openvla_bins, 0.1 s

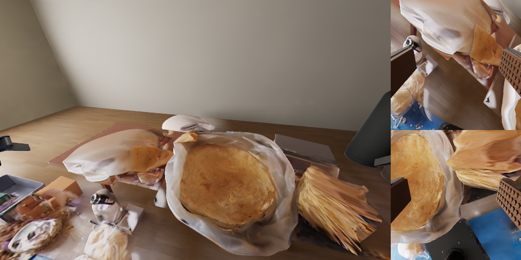R 506 110 336, 1 44 90, 79 54 -27, 75. L -536 74 393, -2 18 98, 86 -50 11, 75. Base. Head 0 28. Camera 660, 1 -87 -49

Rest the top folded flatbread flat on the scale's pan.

128 128 128 128 128 128 255 128 128 128 128 128 128 255 132 128 129 128 128
